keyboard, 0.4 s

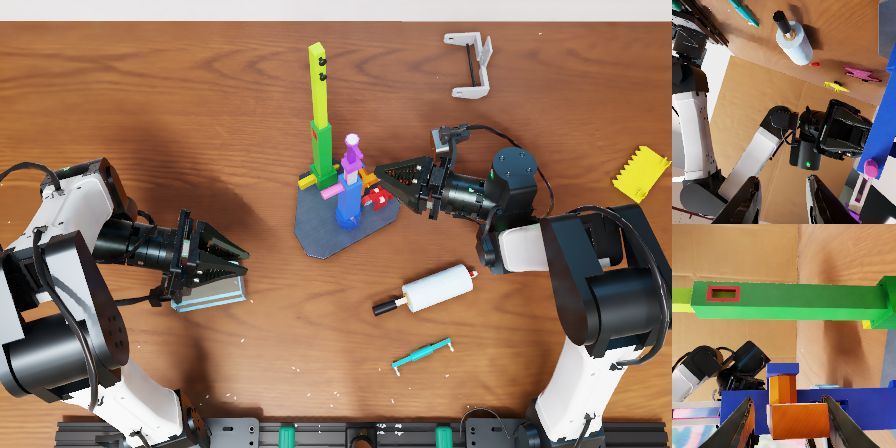R 70 773 348, -95 9 28, 10 100 2, 30. L -136 749 209, 93 36 -8, -5 32 95, 21. Camera 909, 0 94 33, 100 0 0

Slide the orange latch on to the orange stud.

R> d1 x1 L> x1
